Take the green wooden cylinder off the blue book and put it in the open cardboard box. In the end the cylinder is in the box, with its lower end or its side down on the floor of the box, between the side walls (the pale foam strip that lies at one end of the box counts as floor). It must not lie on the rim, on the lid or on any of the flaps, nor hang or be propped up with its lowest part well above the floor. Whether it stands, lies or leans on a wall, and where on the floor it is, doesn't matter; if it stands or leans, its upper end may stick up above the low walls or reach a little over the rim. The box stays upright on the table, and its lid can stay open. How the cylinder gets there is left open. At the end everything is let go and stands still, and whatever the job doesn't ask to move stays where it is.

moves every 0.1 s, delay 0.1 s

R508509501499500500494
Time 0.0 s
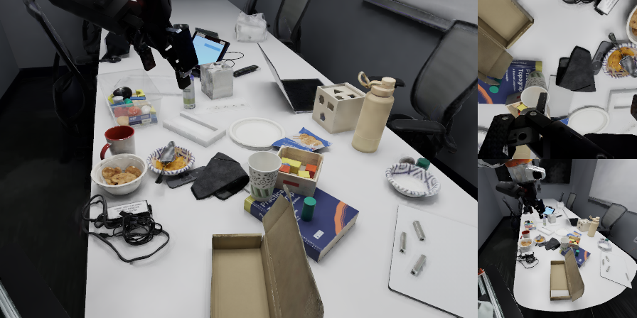C536 R471557385510596524424492564087e405463270

R517518502499500501494
R527527504498500501490
R536533505497500501495
R541535506496499501500
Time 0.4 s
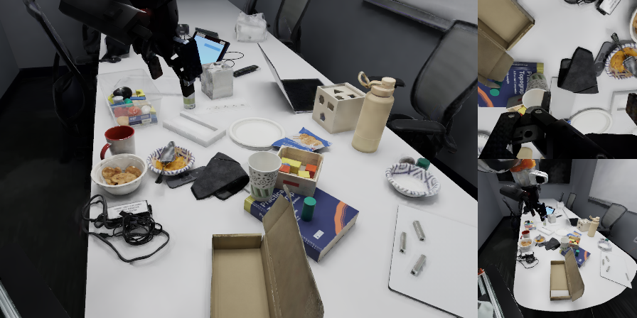C536 R474561385509597523425492565077e408462274

R544534507496499501495
R546532509496498501495
R546531510496498501500
R547530511495498501494
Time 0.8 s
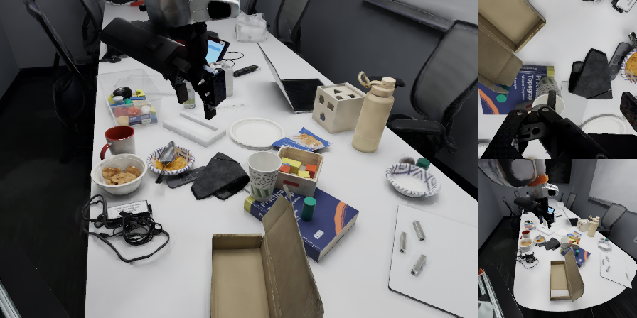C536 R484572386508598520425492566070e416460284

R548529511495498501494
R549529512495498501495
R550528512495498501495
R551528511495498501495
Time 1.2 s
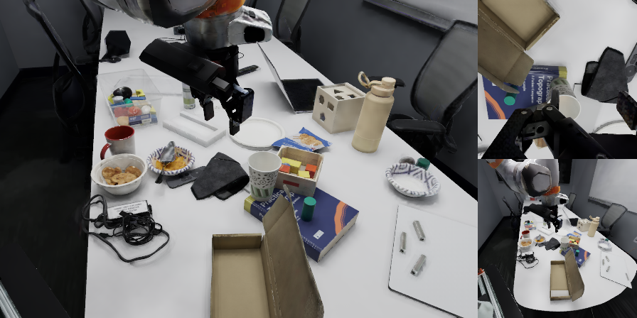C536 R496580387505599515426494566063e427461296

R551527511495498501500
R551527511495499501494
R551526511495499501494
R550526510494498502500
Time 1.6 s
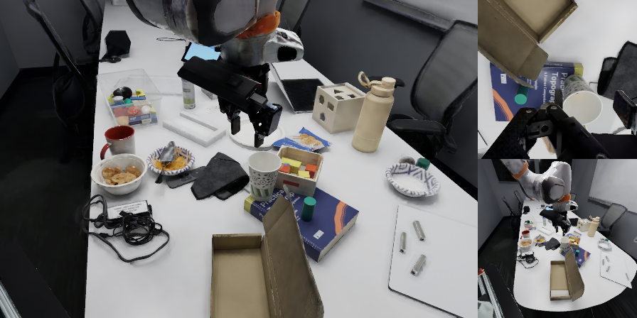C536 R510589389504599511426496567053e438465307

R550526509494498502500
R550526509494498502500
R550525508494498502500
R549527508494498503500
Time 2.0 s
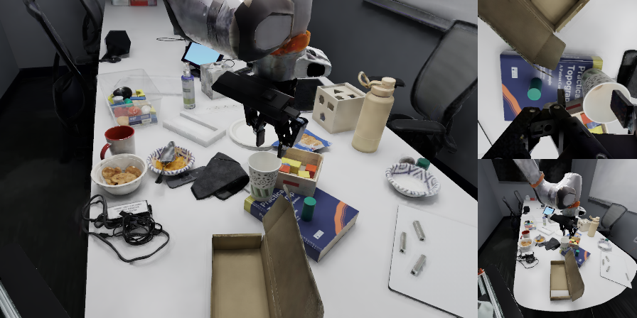C536 R521596391503600507426497568053e447470315

R548528508495498503500
R548529508495498502500
R545532508496498502500
R541535507496498502500
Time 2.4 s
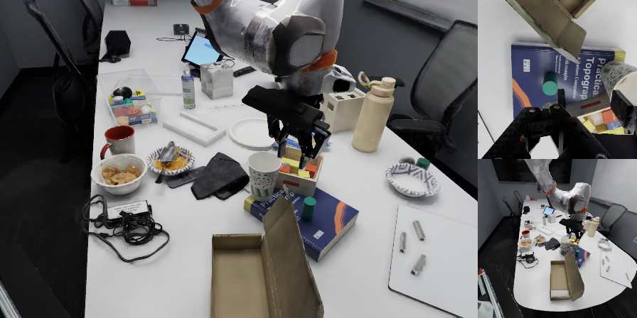C536 R534604393501600503427499568053e457478323

R536534506497498502500
R529527505497498501500
R521524504498498501500
R515520503
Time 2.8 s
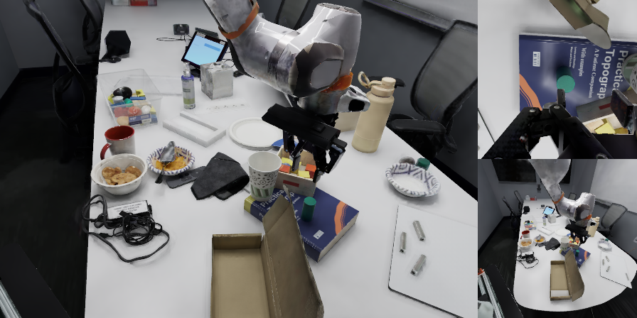C536 R542615394500600501427499568053e465486328

R512517502
R511515502
R510513501
R510511501
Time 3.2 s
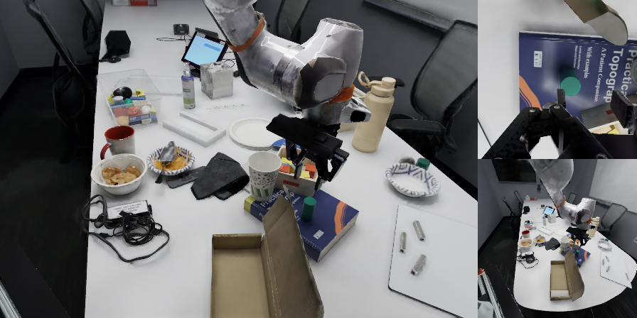C536 R544620394499600500427499568053e468490330

R510510501
R510509502
R510509502
R509508502
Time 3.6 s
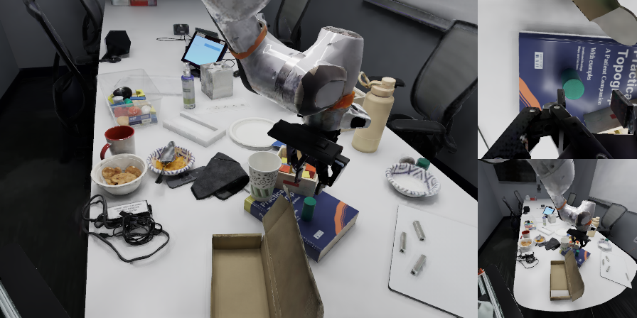C536 R545623394499600499427499568053e469492331

R508505502
R508502502
R507500502
R507499501
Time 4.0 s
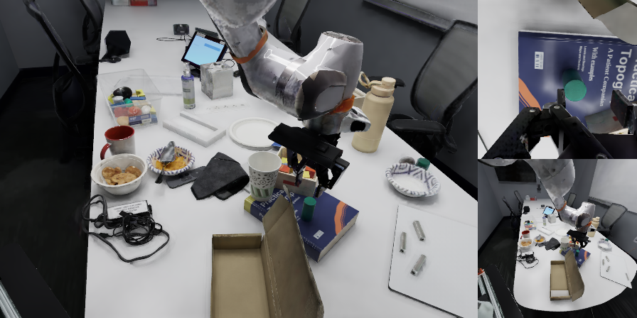C536 R545625395499600499426500568053e470494332

R506500501
R504500500
R501501501
hold
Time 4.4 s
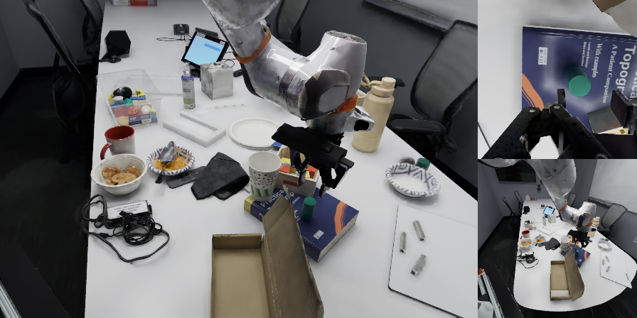C536 R547625395499600500426500567053e470494332

hold
hold
hold
hold
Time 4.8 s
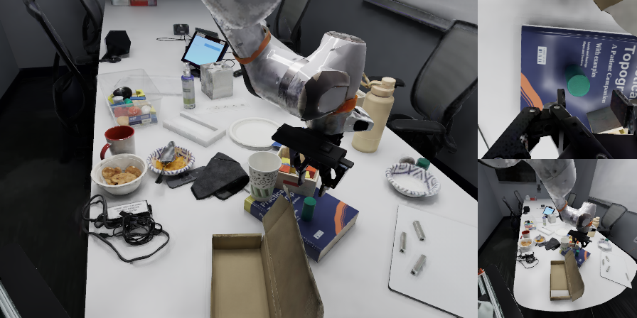C536 R547625395499600500425499567053e471495332

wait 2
R502511499
R504522498
R503521498
R503525499
R503524501
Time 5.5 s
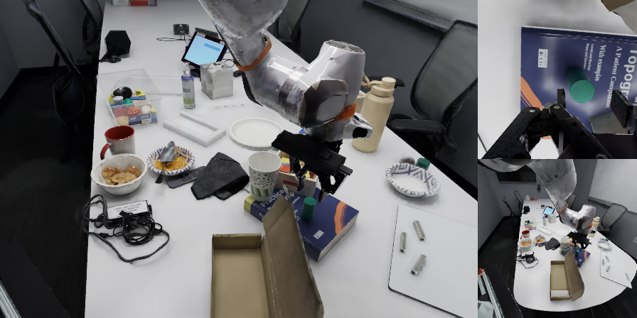C536 R547630394499600500426500567053e472497333

R503522502
R503520502
R503515502
R503512502
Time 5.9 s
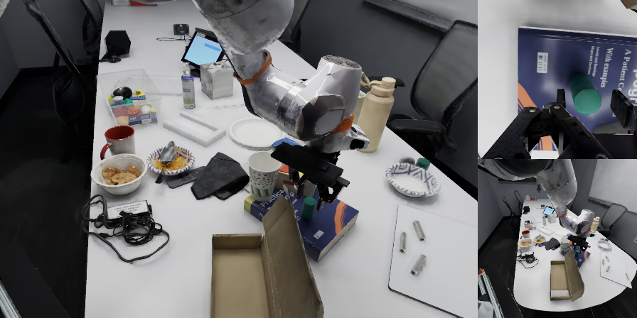C536 R547636394499600500426500567053e474500334

R503510502
R503510502
R502510502
R502508501
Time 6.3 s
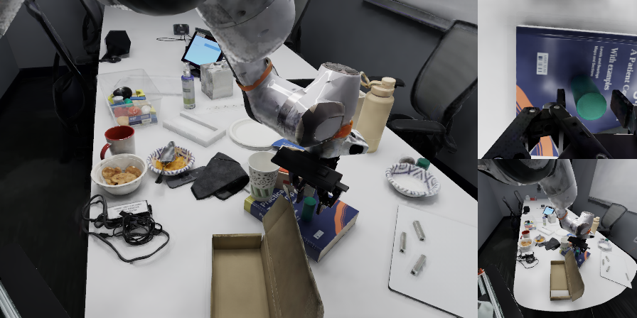C536 R548639394499600500426500567053e475503335

R501508501
R501507501
R501505501
R501503501
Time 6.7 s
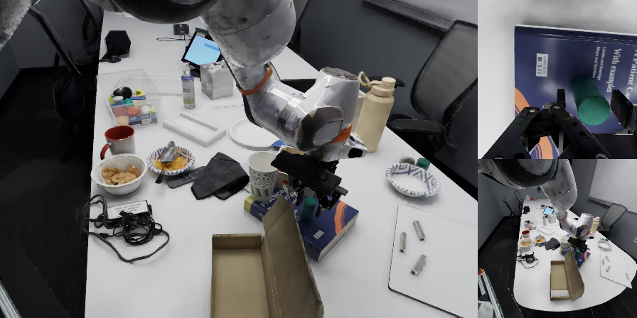C536 R548642394499600500426500567053e475504335

R501501501
hold
R501501501500499500460
R500501500500499500460
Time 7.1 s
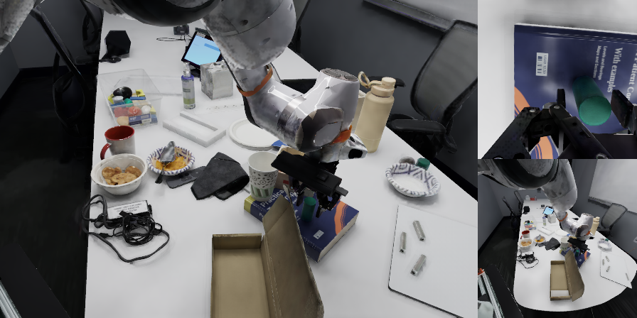C536 R548642395500600500425500567051e476505336

R500501500500500500460
R499501500500500500460
R500500500500500500469
R500500500500500500471
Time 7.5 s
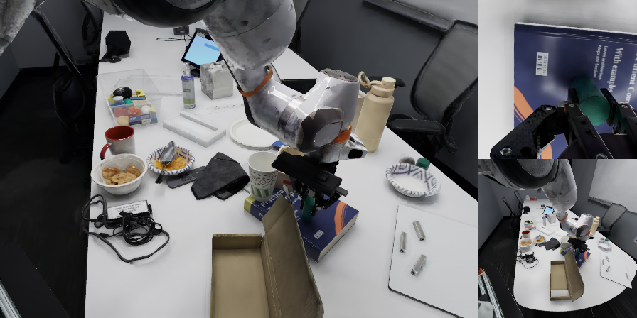C536 R548642395500600500425500566029e476505336

R500500500500500500471
R500500500500500500471
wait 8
R500490500
R499481500
R498460499
R495441496500502501490
R489425491499504501490
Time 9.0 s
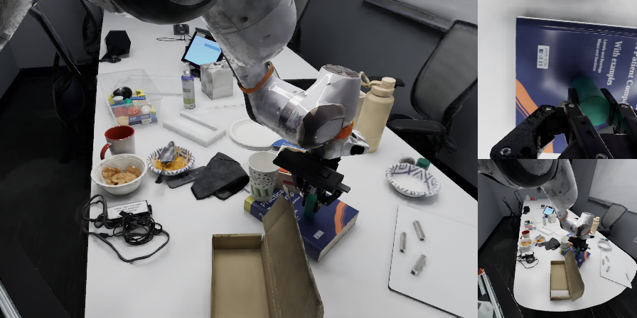C536 R550637397501600501425500566029e474502334

R483416485499506502490
R474416477498508502490
R467420472498510502490
R456429464498511502490
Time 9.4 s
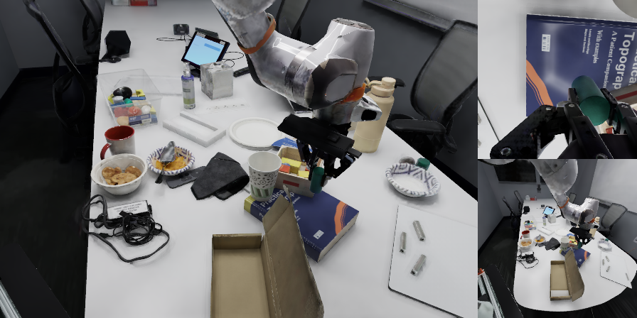C536 R550617396501600502427499568029e469492330

R460452468498509502490
R454457463497509502490
R451470461497510502490
R447476459497510501490
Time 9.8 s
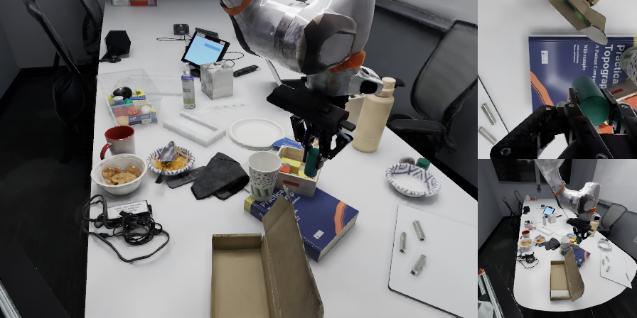C536 R542602390500600502431499573029e460479322

R446480458498510501490
R447489458499510500490
R449496458499510499490
R450502459499509499490
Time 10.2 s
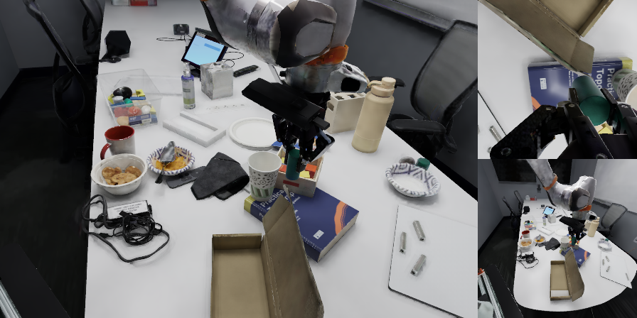C536 R530598381498600501437498578029e452472316

R452511461499509499490
R455517464500509498490
R458522466500509498490
R463528470500509499490
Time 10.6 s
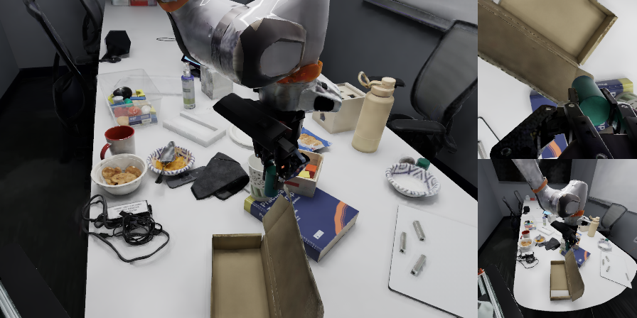C536 R519603372498600501442499581029e447468311

R468532474499508499490
R472534477500508499490
R477538482500508499490
R480543485500508499490
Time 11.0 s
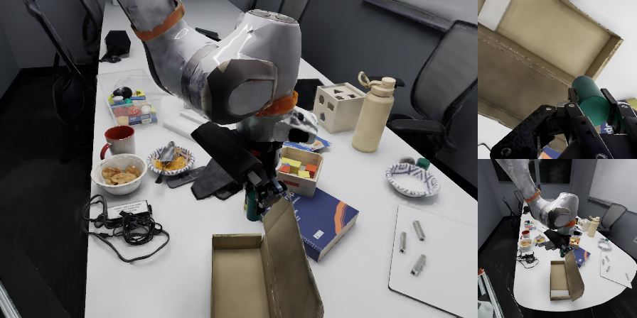C536 R510615365499600500446499584029e447468312

R483546488500508500490
R486548492500507500490
R488550494500506500490
R489550496500504500490
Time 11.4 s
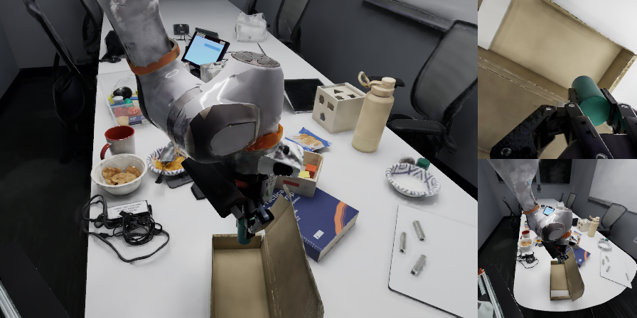C536 R507627362500600500449500586029e451472317

R491535497500504500490
R494532498500503501490
R498528499500503501490
R500526500
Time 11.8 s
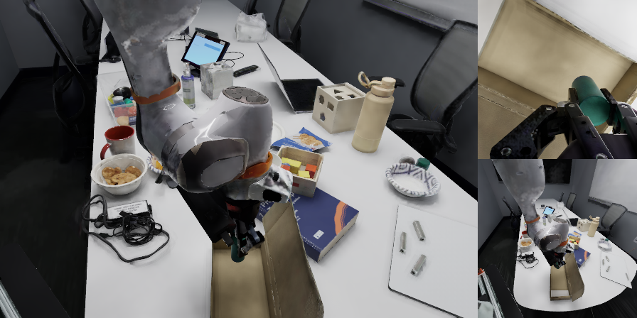C536 R504640361500600500450500587029e458479324

R500525499
R500522499
R500516499
R501513499
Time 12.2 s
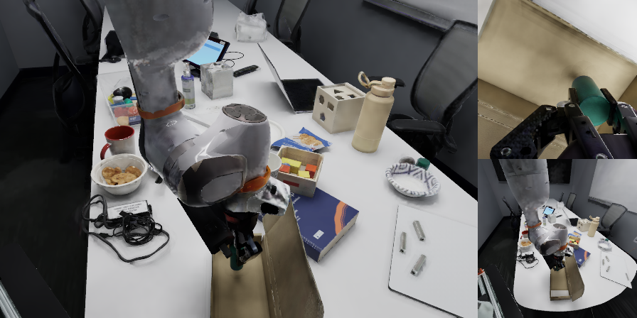C536 R504646361499600500451500587029e462483327

R501510499
R501509499
R500509499
R500509499
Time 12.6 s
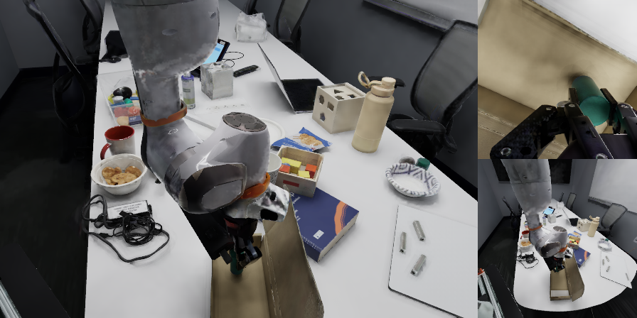C536 R504649361499600500451500587029e464486328

R500509499
R500506498
R501503498
R501501498
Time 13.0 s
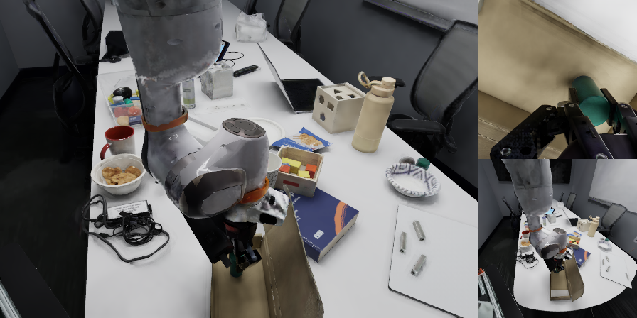C536 R504652361499600500451500587029e465488329

R500500498
R500500498
R500500498
R500500498
R500500498
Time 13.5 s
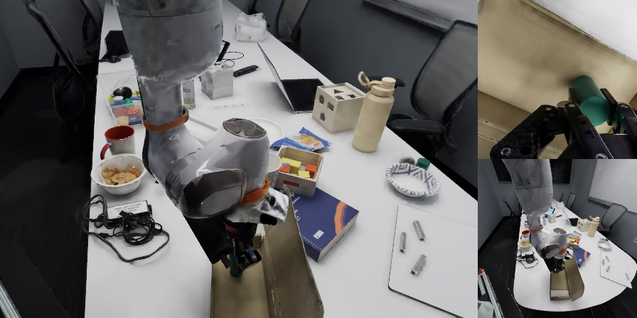C536 R504652361499600500452500588029e465488329

hold
hold
hold
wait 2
R499500499500500500524
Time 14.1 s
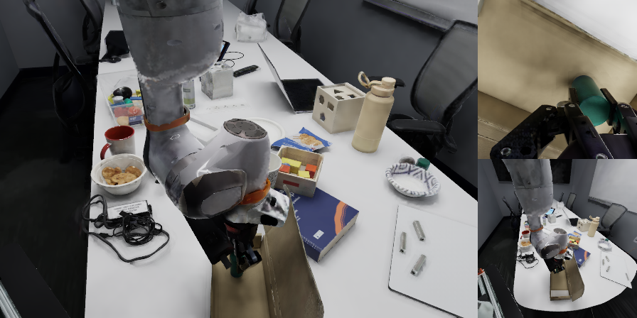C536 R505652361499600500452499588029e466488329

R499500499500500500524
R499500499500500500524
R499500499500500499516
R499499500500500499508
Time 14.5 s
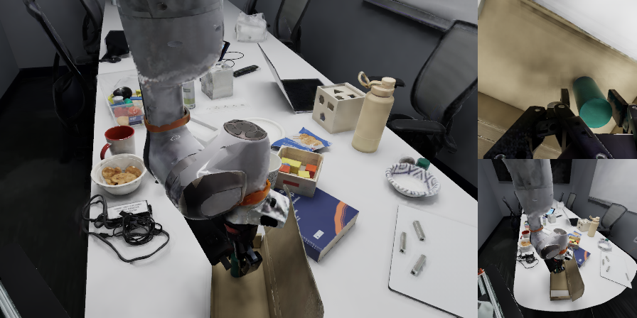C536 R505652360499600500452500588049e466488329

hold
R499498501
R499498501
R499498501
R499498501
hold
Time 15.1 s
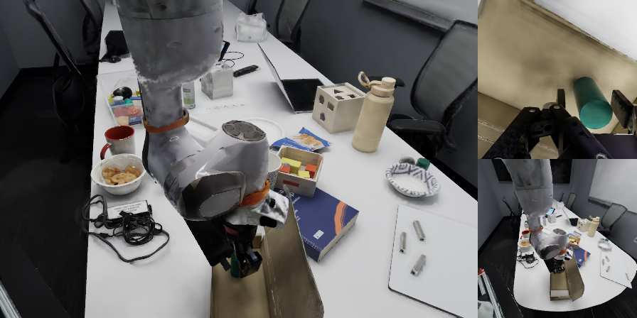C536 R504652360500600500452500588053e466488329

hold
R501489499
R501480499
R501461499
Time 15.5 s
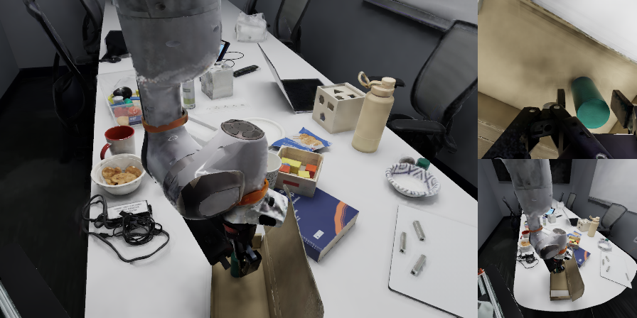C536 R505652361500600500452500588053e465487329

R498444498
R496431497
R494422496
R493431495
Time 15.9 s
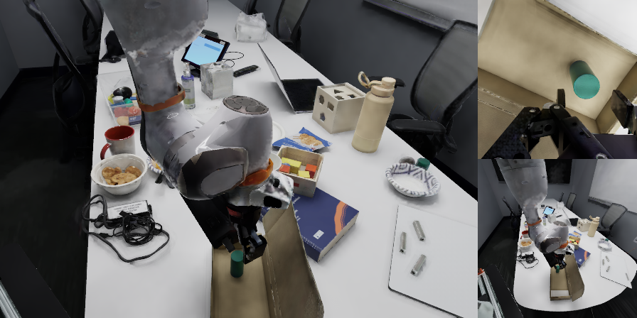C536 R506639362501600501452500588053e458479324

R492442494
R493464493
R494481492
R496493493
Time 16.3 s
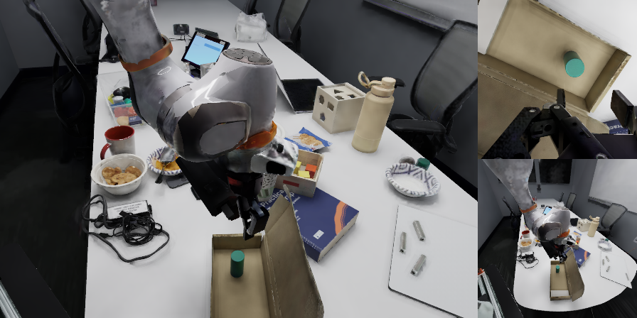C536 R505622362501600502452498588053e448470315

R497498494
R499499495
R500498496
R500498497
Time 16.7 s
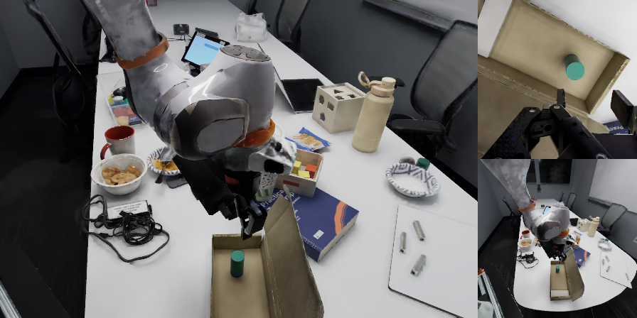C536 R504622361500600501452499588053e447469314

R501498499
R501497500
R501498501
R501499501
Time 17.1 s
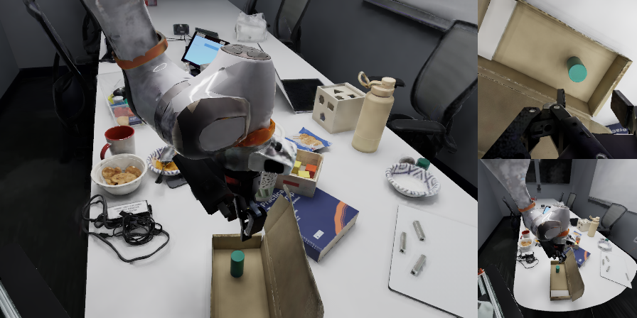C536 R504622360500600500452500588053e447469313

hold
hold
hold
hold
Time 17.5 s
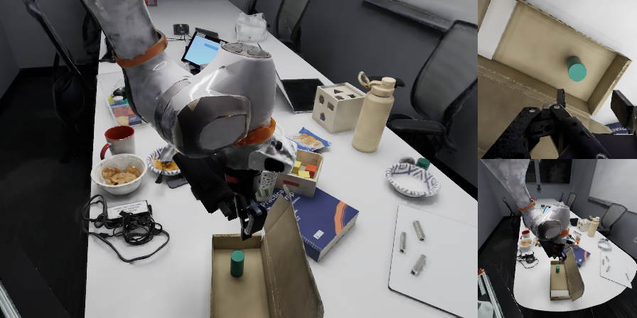C536 R504622360500600500452500588053e447468313

hold
hold
hold
hold
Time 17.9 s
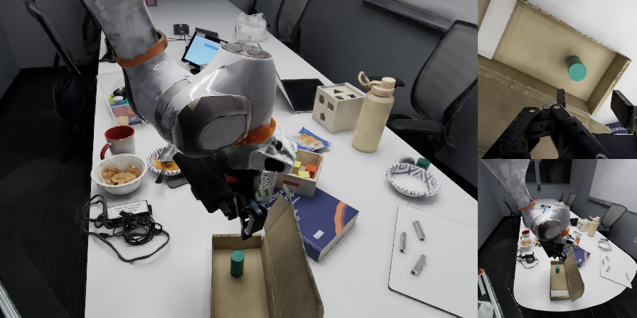C536 R504621360500600500452500588053e447468313

hold
hold
hold
hold
